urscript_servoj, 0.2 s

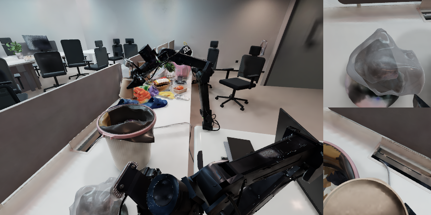R joints 22 102 120 -53 -9 -4, 455 -98 357, 68 43 -59, 52 -86 -3, 62. L joints 32 46 42 -29 33 19, 280 361 222, 87 -10 -49, -11 -99 1, 87. Camera 148 523 599, 18 -86 -49, -98 -21 0
servoj([0.3869, 1.7742, 2.1001, -0.9217, -0.1514, -0.0775]) # right
rq_move(75) # right
servoj([0.5519, 0.7963, 0.7369, -0.5014, 0.5788, 0.3328]) # left
rq_move(3) # left

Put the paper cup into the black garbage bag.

servoj([0.4606, 1.8436, 2.1825, -0.9295, -0.1234, -0.0753]) # right
rq_move(83) # right
rq_move(0) # left
